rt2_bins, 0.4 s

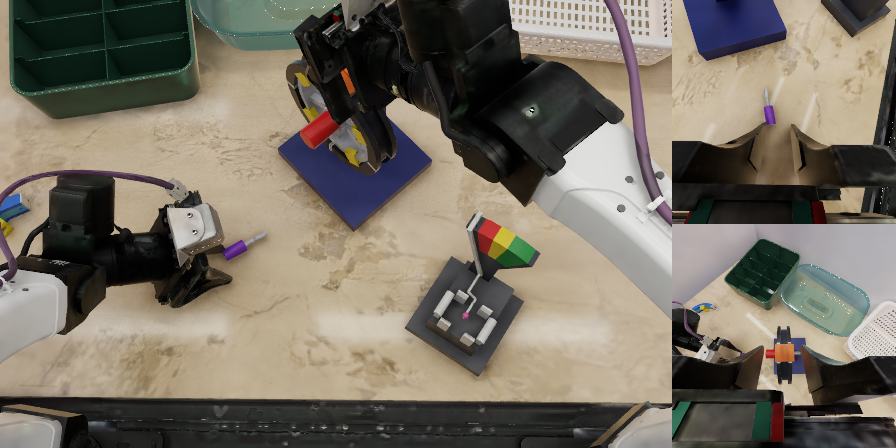R 368 6 287, 66 59 -46, 67 -74 1, 62. L 238 153 22, 27 -81 -52, -94 -35 6, 38. Camera -2 -2 848, 33 1 -94, 1 -100 -1

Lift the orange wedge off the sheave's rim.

0 128 128 128 128 128 128 70 132 131 139 127 121 129 140
